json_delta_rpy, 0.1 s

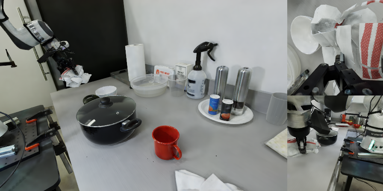R 396 288 165, 25 -35 -90, -54 72 -43, 54. Camera 248 -681 409, 51 74 -44, 80 -60 -9

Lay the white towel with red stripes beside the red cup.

{"arm": {"position": {"x": 5.2, "y": -10.4, "z": 6.2}, "rotation": {"roll": -0.1, "pitch": 0.0, "yaw": -0.2}, "grip": 0.16}}
